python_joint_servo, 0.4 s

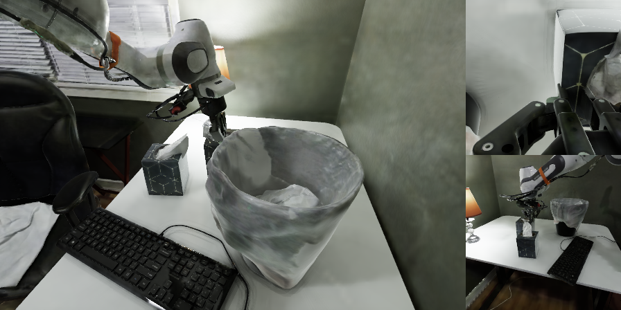R joints 1 48 -13 -73 -3 127 67, 766 -148 153, 8 -20 -98, 96 28 2, 19. Camera 173 -432 522, 78 33 -53, 39 -92 -1
arm.servo_j([0.015, 0.840, -0.227, -1.269, -0.046, 2.219, 1.175])
arm.gripper.move(0.019)

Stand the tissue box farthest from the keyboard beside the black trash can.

arm.servo_j([0.018, 0.805, -0.223, -1.291, -0.048, 2.187, 1.165])
arm.gripper.move(0.000)
